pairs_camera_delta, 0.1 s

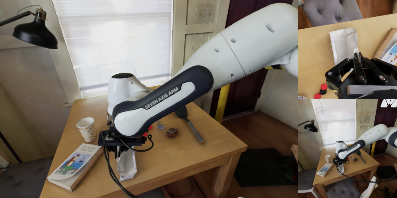R -129 232 575, -14 89 43, -98 -6 -19, 9. Camera 536, -6 -88 -47

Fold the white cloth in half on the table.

position x=-37 y=+11 z=+5 rotation rx=-0.8 ry=-2.2 rz=+7.8 grip=-9
